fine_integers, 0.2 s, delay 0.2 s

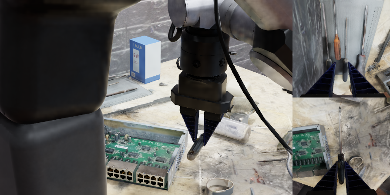R 280 -27 81, 10 7 -99, 46 -89 -2, 19. L 303 469 80, 10 -3 -99, 1 -100 3, 33. Camera -301 -571 544, 57 70 -42, 78 -63 0
27990,-2725,8061,-30027,-7266,-1743,1853,30315,46928,8013,31062,176,1567,3336

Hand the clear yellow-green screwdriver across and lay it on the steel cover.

30402,-49,10908,-28056,-5422,-2442,0,30412,36821,12161,28768,682,2917,3224
